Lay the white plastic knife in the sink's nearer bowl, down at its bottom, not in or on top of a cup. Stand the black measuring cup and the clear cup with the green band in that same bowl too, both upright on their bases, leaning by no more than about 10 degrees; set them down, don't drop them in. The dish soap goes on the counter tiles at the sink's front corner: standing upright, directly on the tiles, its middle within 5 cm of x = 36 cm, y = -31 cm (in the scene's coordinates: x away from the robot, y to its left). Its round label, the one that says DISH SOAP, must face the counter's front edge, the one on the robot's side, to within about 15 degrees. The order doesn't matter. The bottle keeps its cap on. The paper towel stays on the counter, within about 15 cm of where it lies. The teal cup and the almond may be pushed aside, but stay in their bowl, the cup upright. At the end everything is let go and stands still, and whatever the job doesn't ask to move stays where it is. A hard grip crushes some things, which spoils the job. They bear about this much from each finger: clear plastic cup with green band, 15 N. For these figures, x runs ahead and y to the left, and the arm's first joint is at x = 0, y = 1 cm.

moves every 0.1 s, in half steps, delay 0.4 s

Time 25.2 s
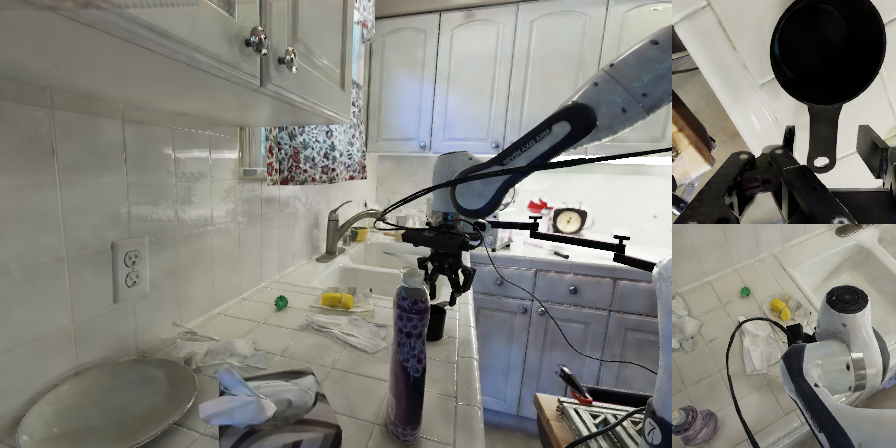C509 R568578449502600502431500572046e645459373

R497498492496498505460
R497498492496496505466
R497498492496498505476
R498498494498498504478
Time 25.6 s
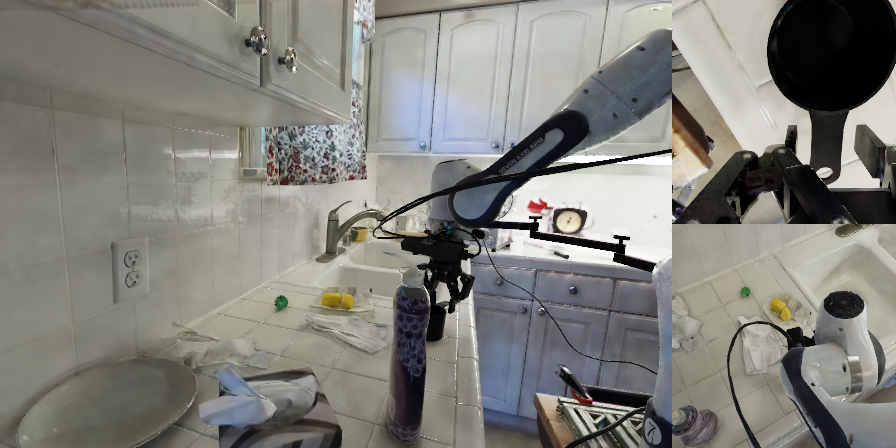C509 R568582449502600502431500572038e642459374

R498498494498498501478
R499498496500498500478
R499498496
R502498496
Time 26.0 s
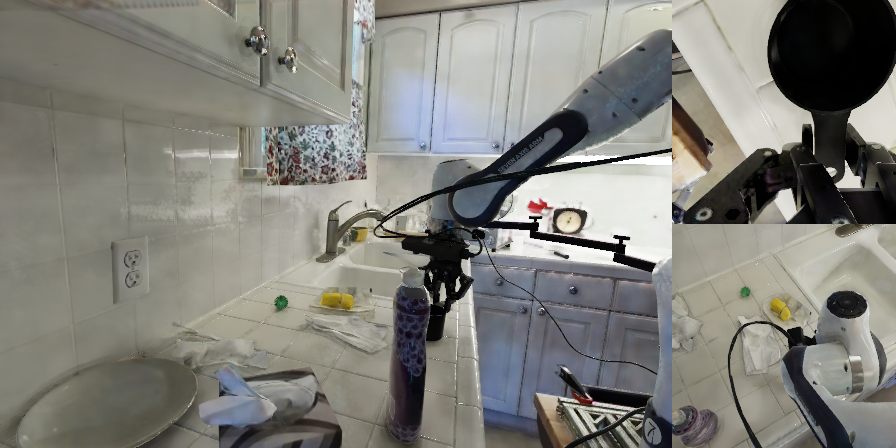C509 R567582449501600501430500572022e642459374

R503498498
hold
R503478501
R501458502
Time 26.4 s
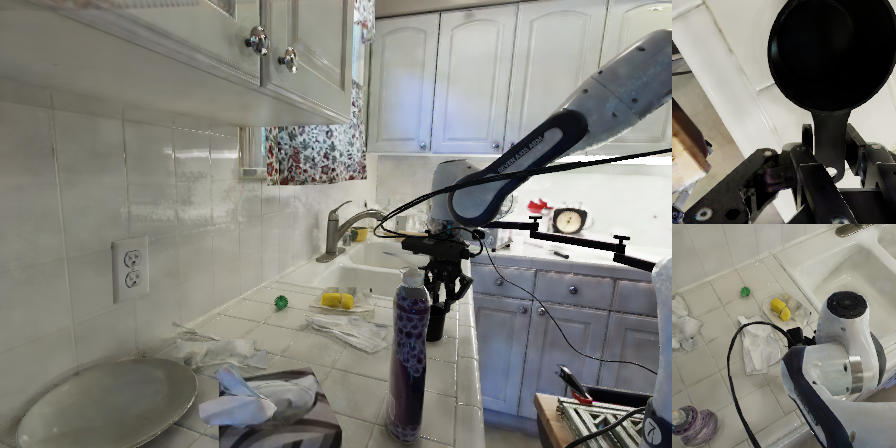C509 R567582448501600500430500571022e642459375

R503436501
R504418499
R506432501
R506454501
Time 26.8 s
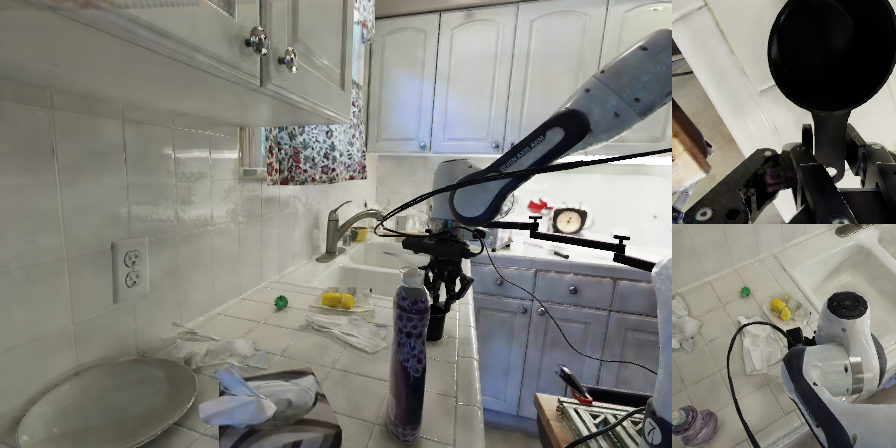C509 R567581448500600501430499571022e644459374

R507478503501502494490
R508492504502502492490
R504498507502502492490
R503498508501502494490
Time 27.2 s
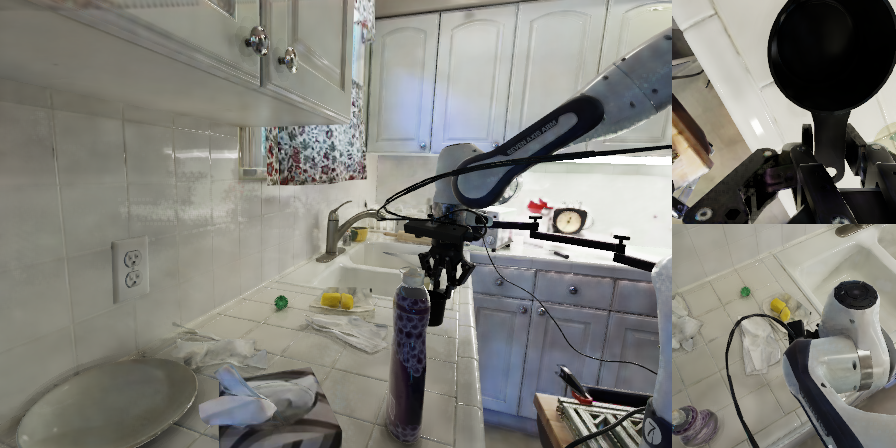C509 R566572448497600500430498571022e649459372

R501502509
R502504511
R503506508
R501504504
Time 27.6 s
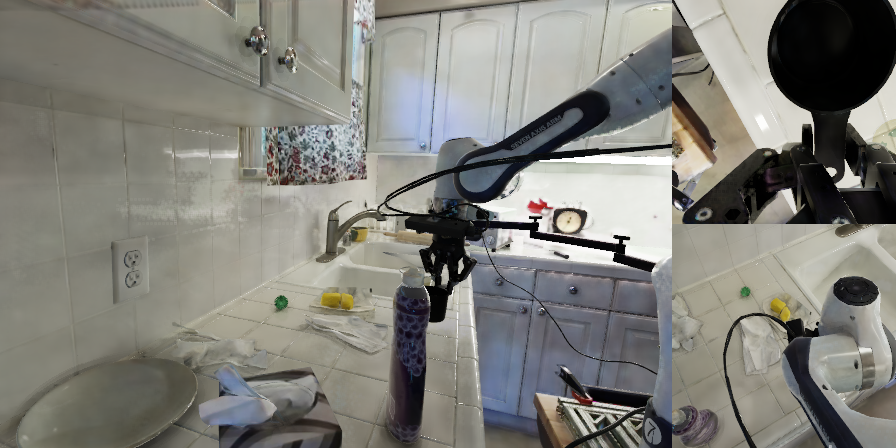C509 R567570447499600500429499570022e650459371

hold
hold
hold
hold
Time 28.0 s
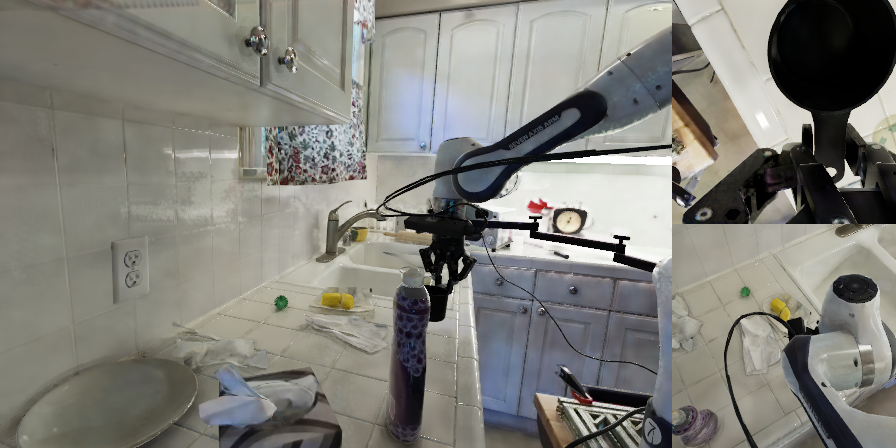C509 R568570448500600500430500571022e649459371

hold
R495476511
R491452523501502502490
R486416548500508500490
R483390569500516500490
R481376587498530501490
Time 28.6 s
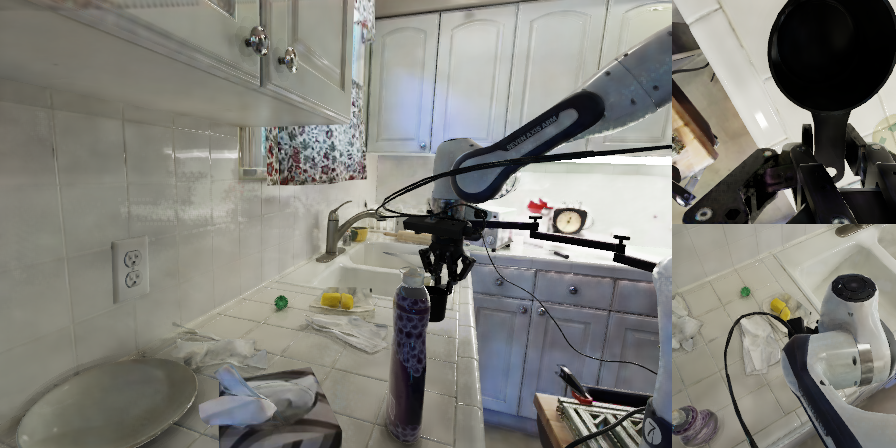C509 R567570448501600500430500571022e648459371

R479376598498540501490
R480394600496546501490
R485412599496548501490
R495440600496546501490
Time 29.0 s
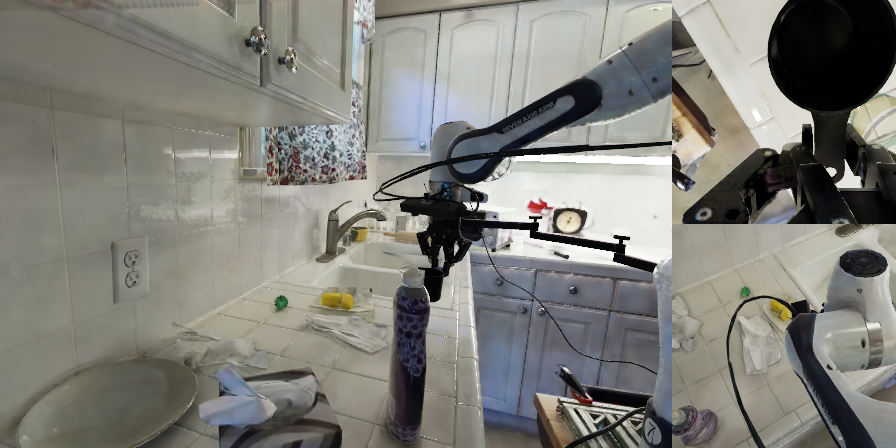C509 R566558455501600502433499574022e648459372

R502460600496544501490
R512486598496542501490
R517504597496540501490
R518524596496540501490
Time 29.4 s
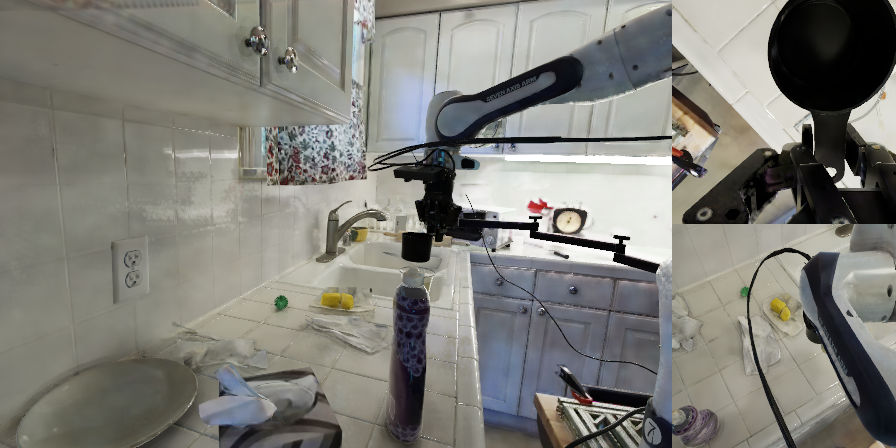C509 R565541469500600503451498587022e642459375

R516536593496540501490
R512546590497540502490
R508550591497540502490
R503552594499540503490
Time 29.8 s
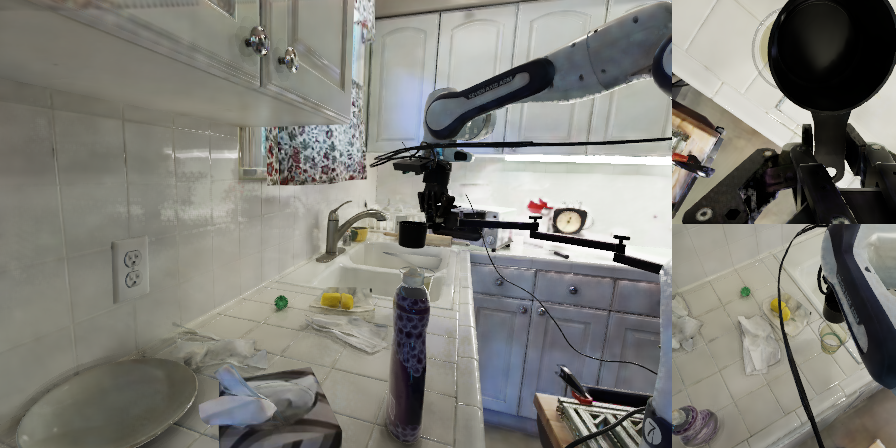C509 R568538483501600502470498595022e634460380

R499554599501540504490
R496556602503540505490
R494556603503542505490
R493558601504542502490
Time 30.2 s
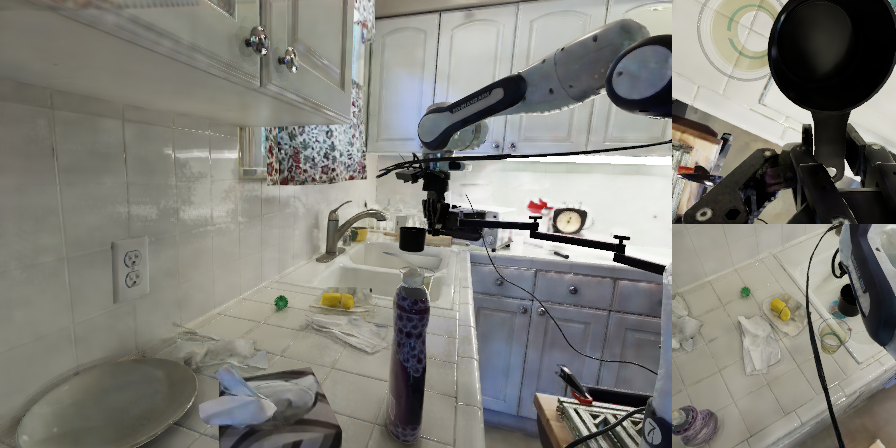C509 R572544494502600499490501599022e625463387

R492558599504540502490
R489562599504540502490
R488564597507540503490
R488566594507540503490
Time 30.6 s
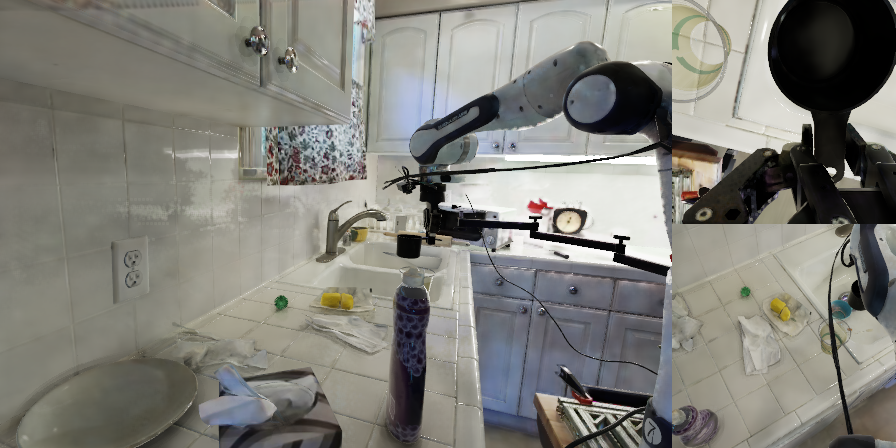C509 R573553505502600498510502599022e617468396

R489568592507540503490
R490570586507540503490
R489572584507540503490
R490576579506538501490
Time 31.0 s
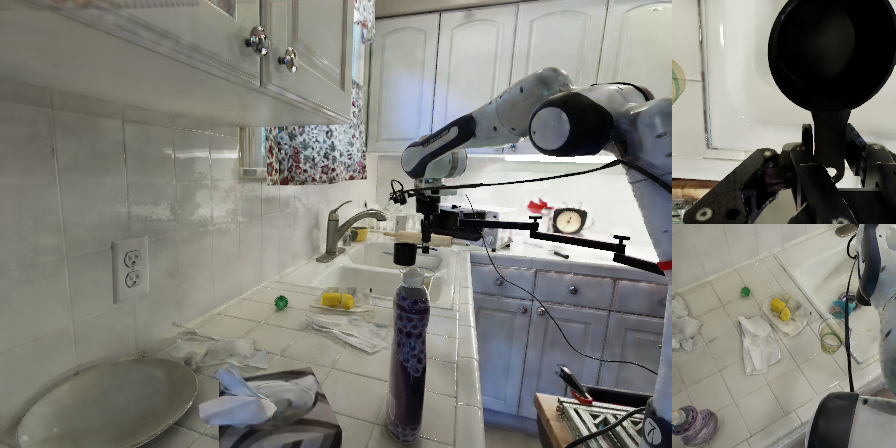C509 R573563516502600497530502596022e609475405

R489578577506536501490
R488580573507532503490
R488582568507528503490
R487584564507522503490
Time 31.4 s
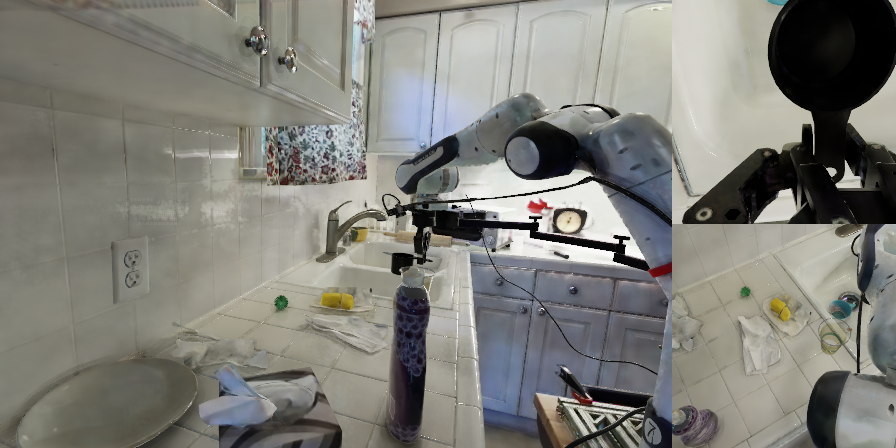C509 R573575525501600497548502588022e604484413

R486586558507518503490
R485588553508512504490
R483588550508508504490
R484588544508506504490
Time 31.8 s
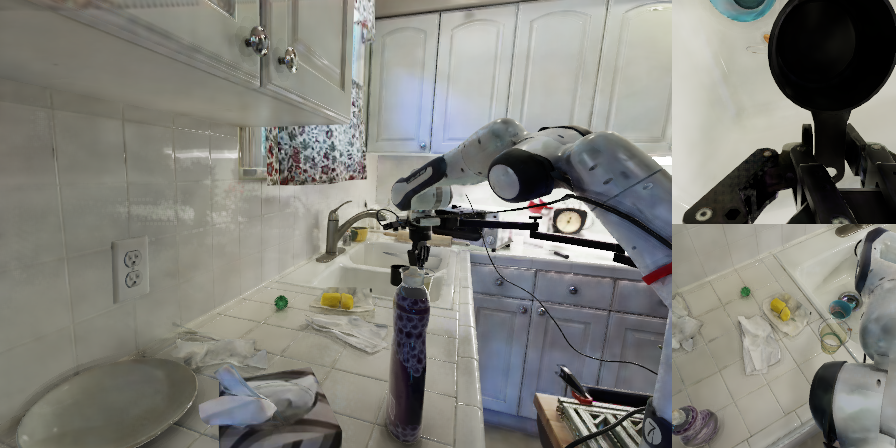C509 R573588532502600497561501579022e601494421

R485588542508504504490
R485588539506502506490
R486586533506500506490
R487560531507500507490
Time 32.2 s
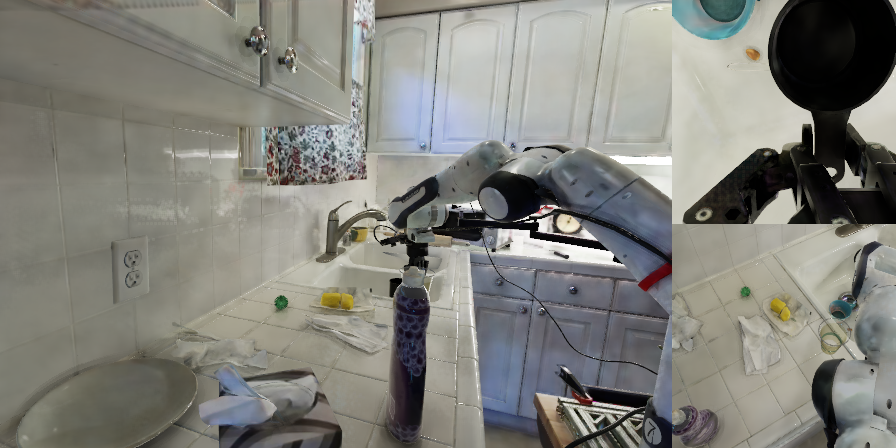C509 R573602537503600497566501575022e599504426

R487552528509500506490
R486542526509500506490
R485538524506500506490
R486532522506500506490
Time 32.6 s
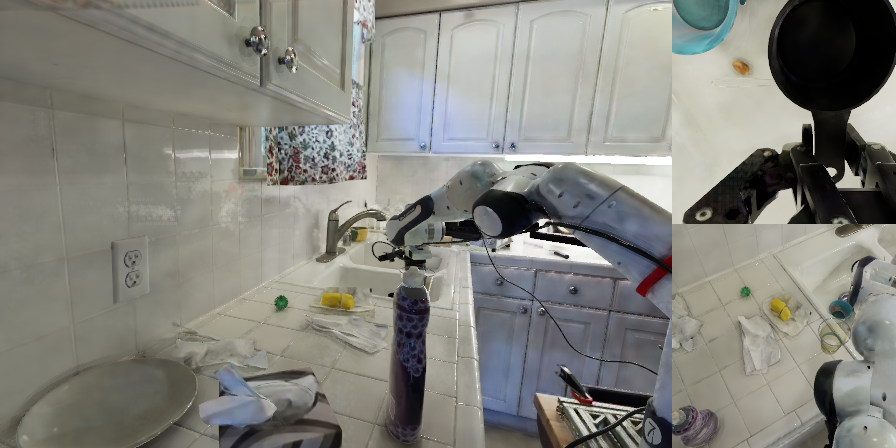C509 R573617539503600496567501575022e598512430

R487528523506500506490
R488522522507500507490
R488518522507500507490
R487514521506500506490
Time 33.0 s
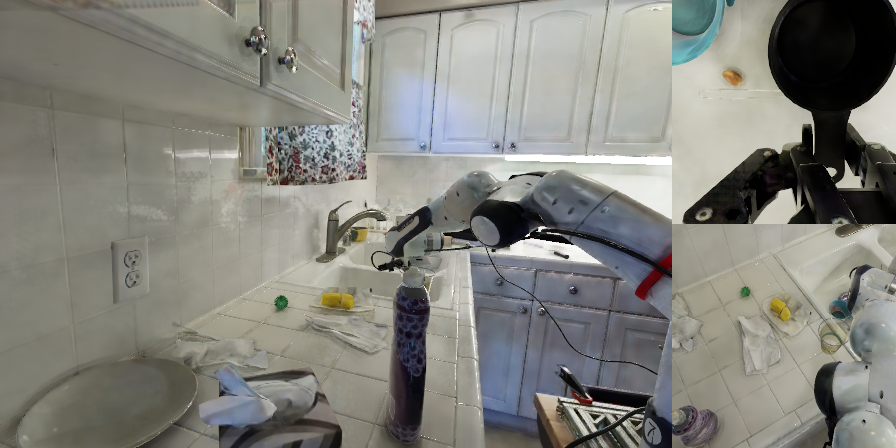C509 R573625539503600497567500574022e597517431

R487512521506500506490
R487512521506500506490
R487514521506500506490
R487508521508500504490
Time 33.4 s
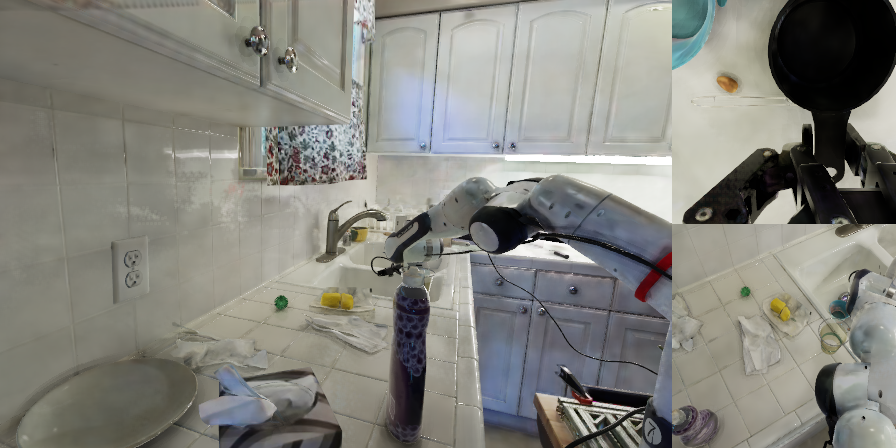C509 R573629540503600497567501574022e597520433

R487504521508500504490
R488500518506500506490
R489500517506500506490
R489500517506500506490
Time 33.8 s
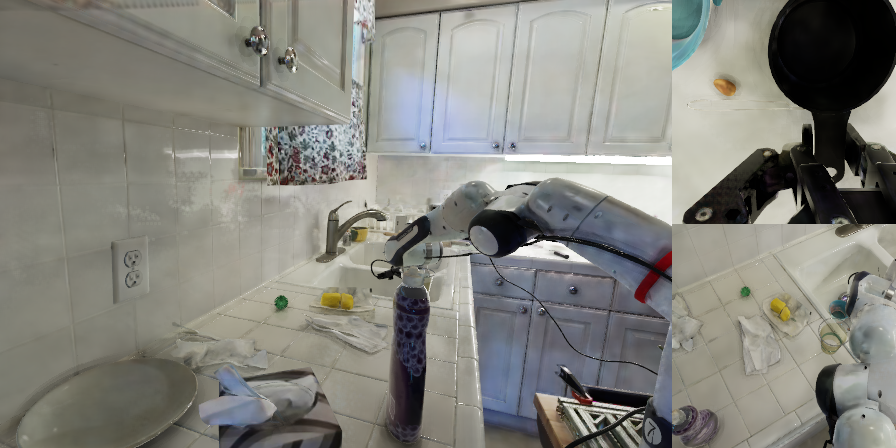C509 R573632540503600496567501574022e598522433

R489500517506500506490
R491498516505500504490
R495498511
R497498507
R499498503
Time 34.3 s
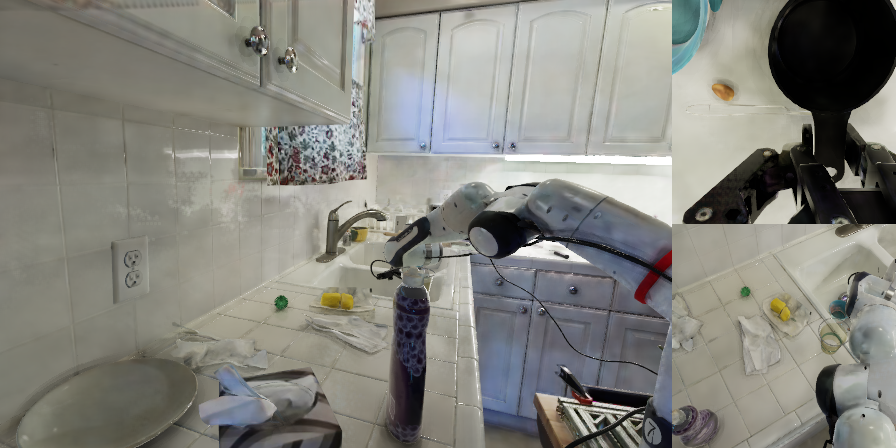C509 R572632541502600498567500574022e598523433

hold
hold
hold
R499498498500498500518
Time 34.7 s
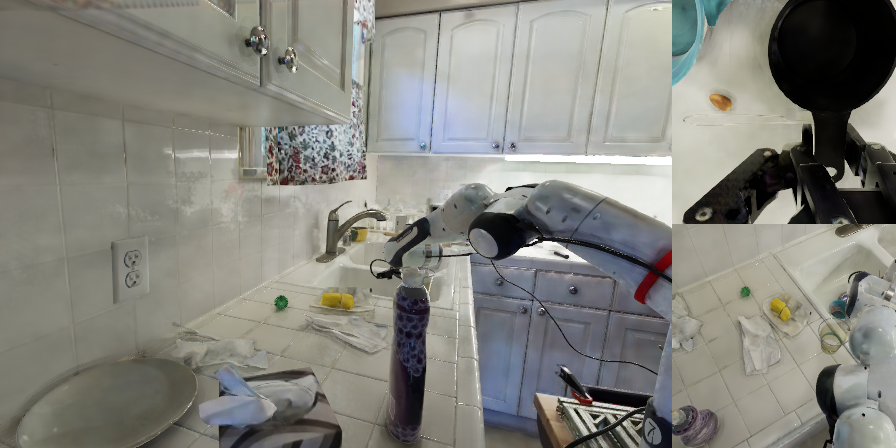C509 R571632542501600499567500574022e598523434

R499498498500498500518
R499498498500498500518
R501498497500498500511
R501474497
R501450497
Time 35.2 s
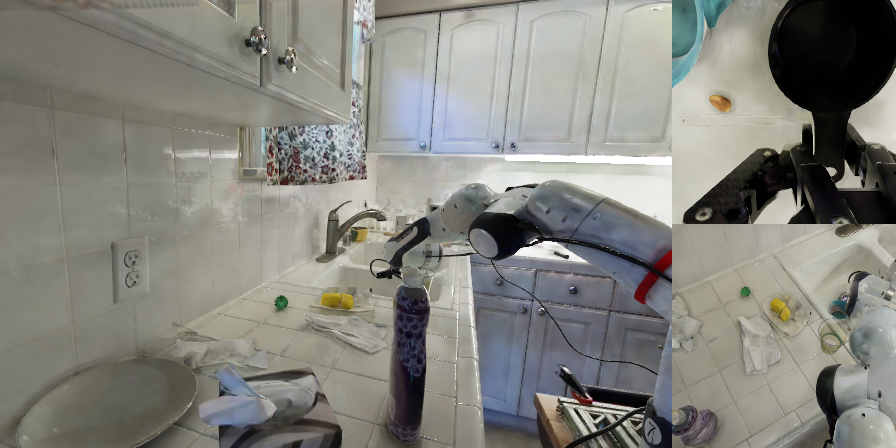C509 R571632542501600500567500574025e598523434

R502420492
R503396483
R506376455
R509366427495500496500
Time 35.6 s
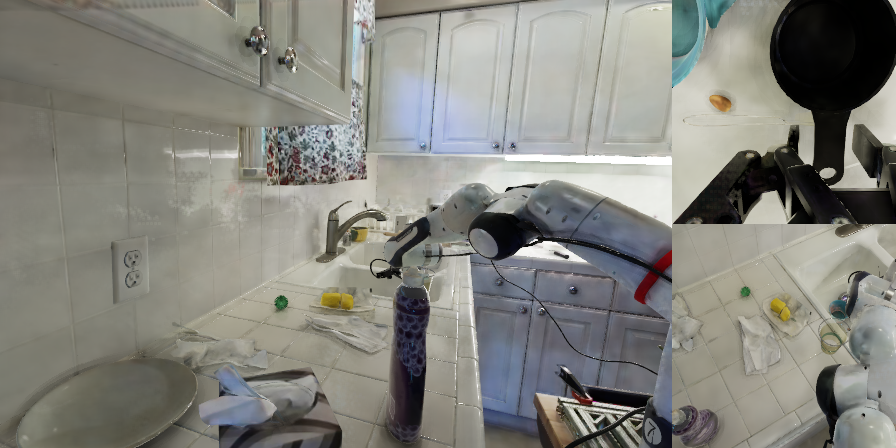C509 R571632543500600500566500575040e598523433

R509360398494496494500
R513398405493496493500
R516400391491494494500
R520398383489494495500
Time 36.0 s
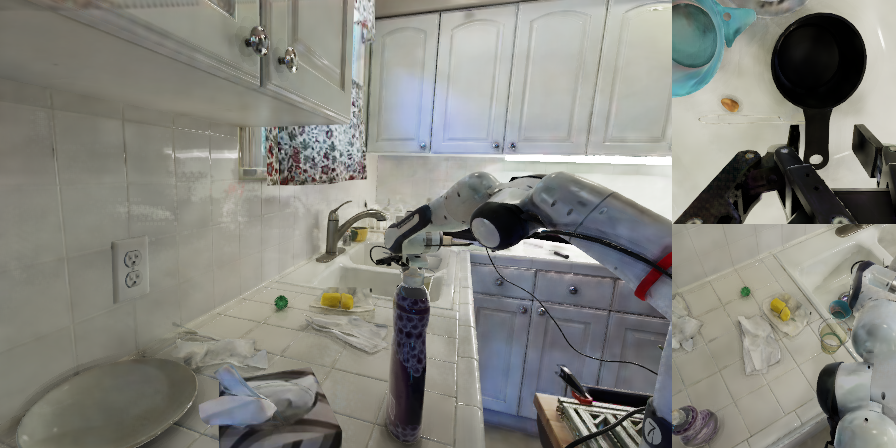C509 R569619545498600503566499575040e598516431

R522386375489492495500
R521410395491494497500
R518404387486492500500
R519400381483490504500
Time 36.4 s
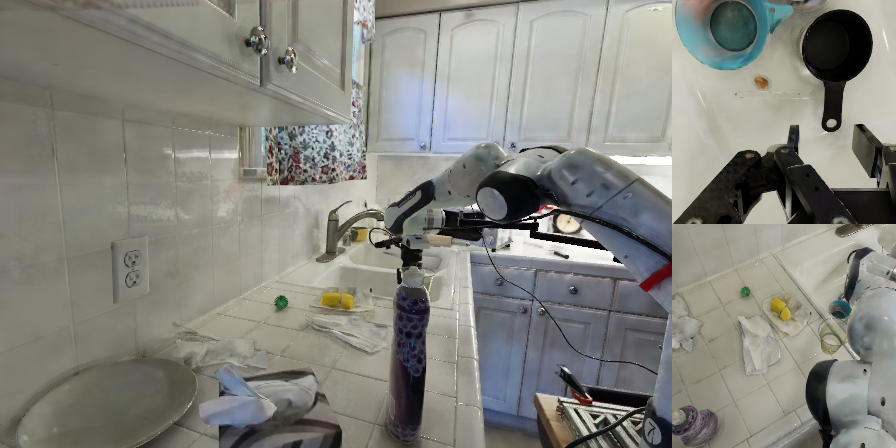C509 R566604538497600503565499576040e597503424

R519386377480490506500
R515372372478490507500
R518404397483492504500
R517408400483492504500
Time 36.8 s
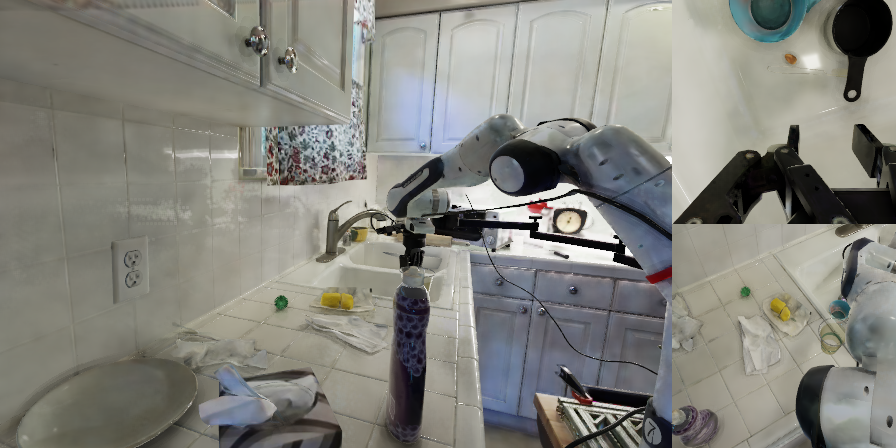C509 R565589525497600500561502579040e599489414

R514410399483492504500
R511420394482492502500
R507428392484492501500
R510452400487496499500
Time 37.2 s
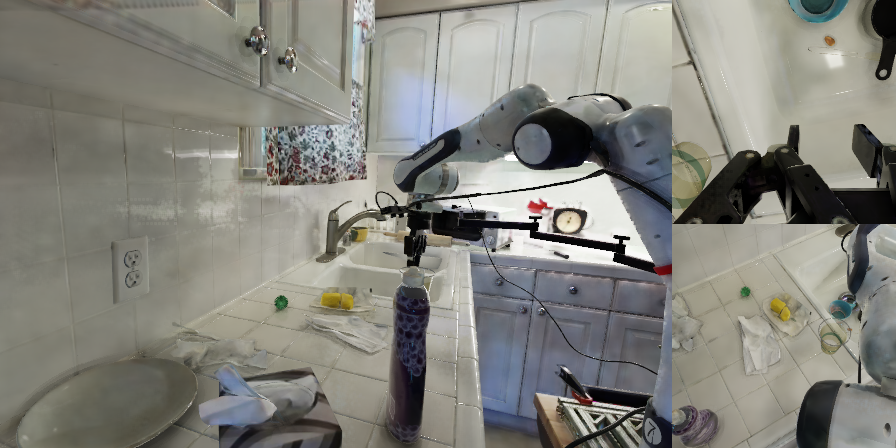C509 R564572513491599493556511582040e605478406

R512474413491498497500
R515490425492500496500
R517498436494504494500
R519498446496506493500
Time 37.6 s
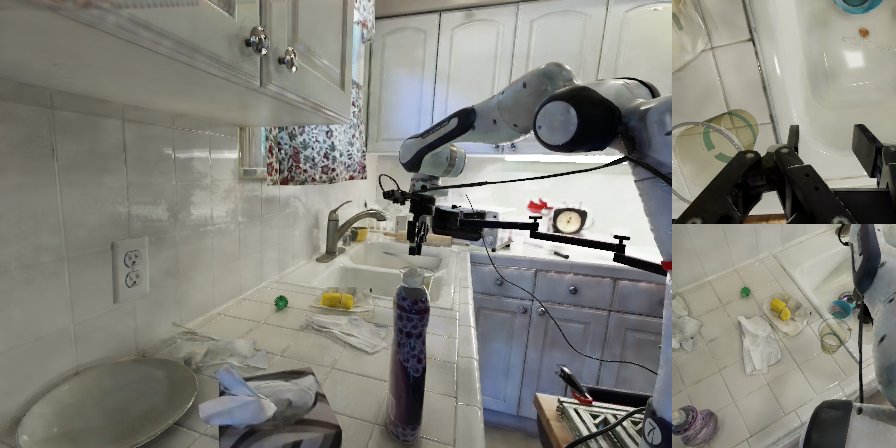C509 R562562504488598487552518583040e610473401

R519502453497506495500
R518506462498506494500
R517512464498506494500
R515514468498508494500
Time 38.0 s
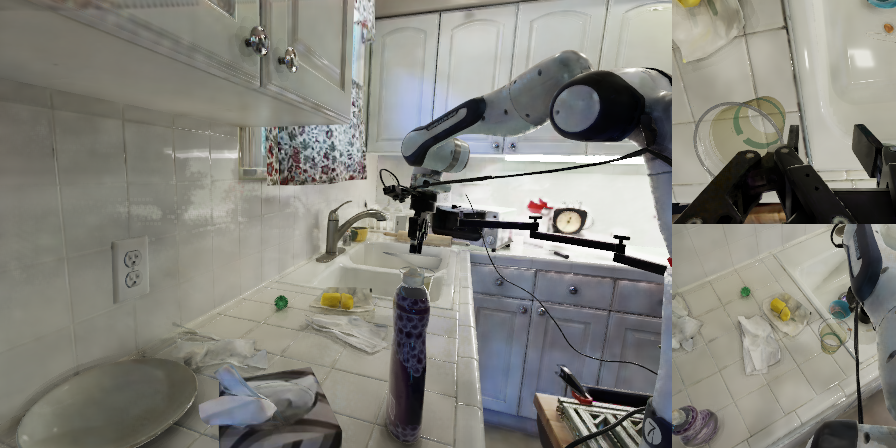C509 R560558494487598483549521585040e614469396

R514512471501508494500
R516508477501508494500
R516502480501506494500
R517500482501506494500
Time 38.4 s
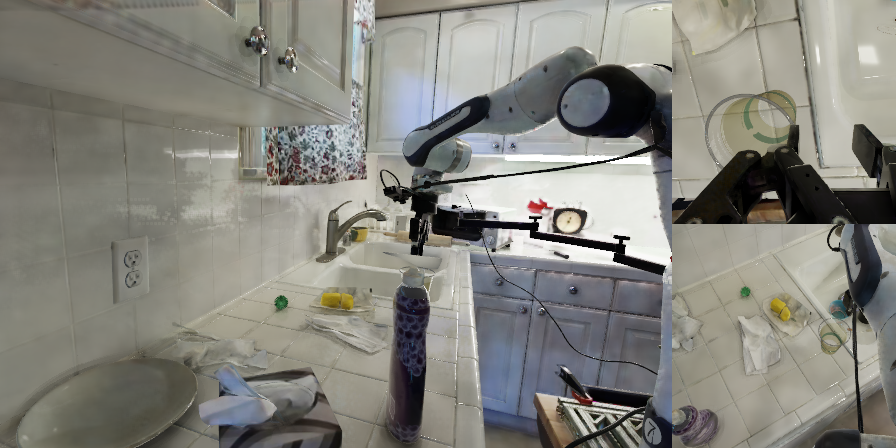C509 R560559491487598482548522585040e615468395

R516500484501506494500
R516500484501508494500
R514500486499506496500
R511498491
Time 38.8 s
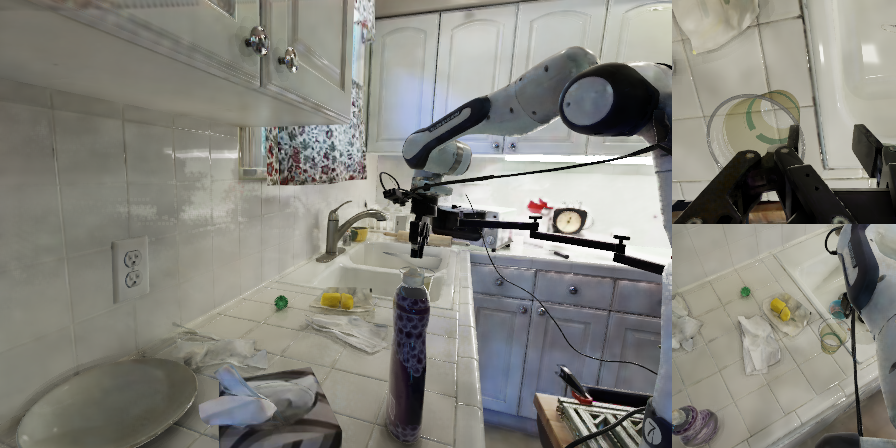C509 R560560490488598482548522585040e615468394

R507498496
R504500499
hold
hold
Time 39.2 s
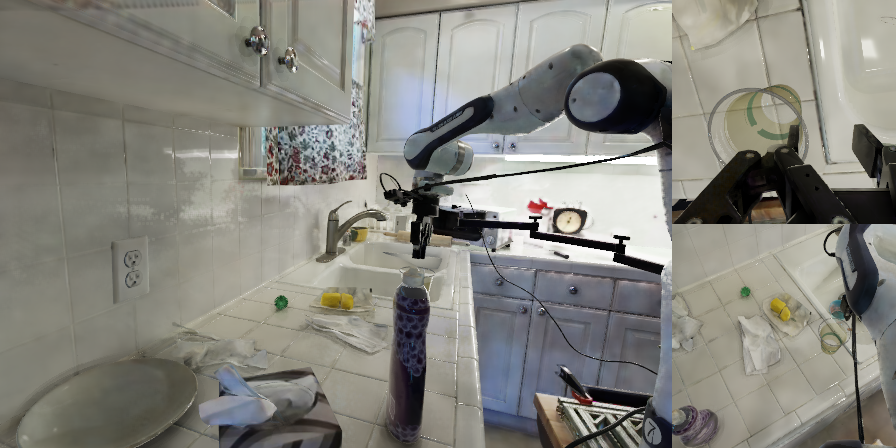C509 R561560488489598482551521584040e616467393

R498500504
R498500504
R498500504
R498500504
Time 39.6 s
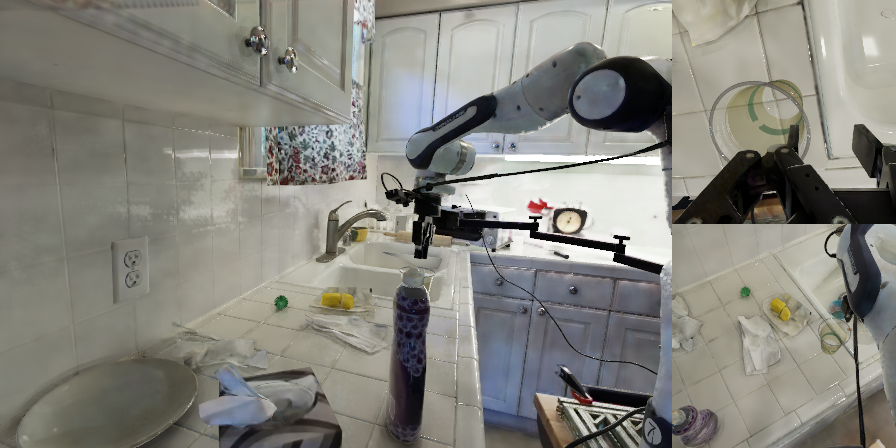C509 R562560487489598482551521583040e617466392

R498500504
R498500504
R498500504
R498500504
R498500504
R498500504
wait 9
R505502482
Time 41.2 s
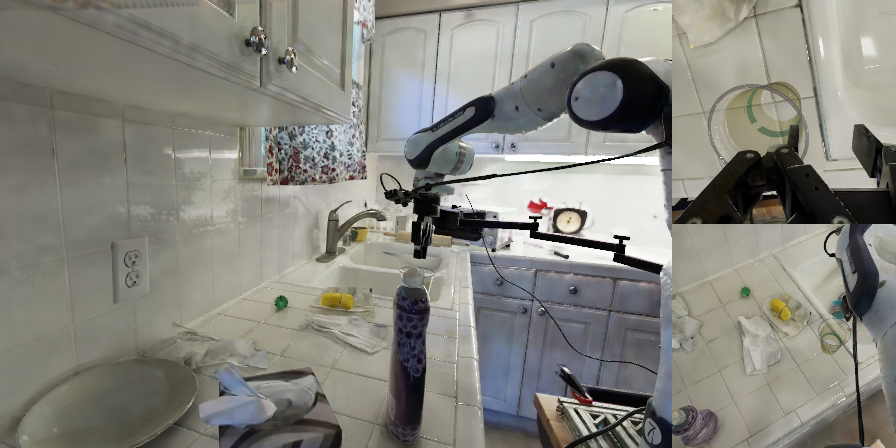C509 R562560488490598483551520583040e617466392

R508502468
R507514464
R506524462
R503542464
R501556468
R498568468
R494572470
